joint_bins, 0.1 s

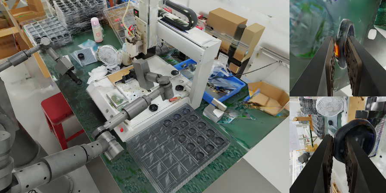R joints 154 -103 -58 -34 53 84 2, 626 21 276, 0 90 -44, 2 -44 -90, 11. L joints 84 108 -116 -93 -49 86 -12, 383 399 61, 27 -66 -70, 27 -65 71, 10. Camera 176 -721 1007, 40 55 -74, 81 -59 0

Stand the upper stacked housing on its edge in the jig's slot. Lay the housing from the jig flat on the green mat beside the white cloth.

128 128 128 128 128 127 128 22 128 128 128 129 128 128 128 17
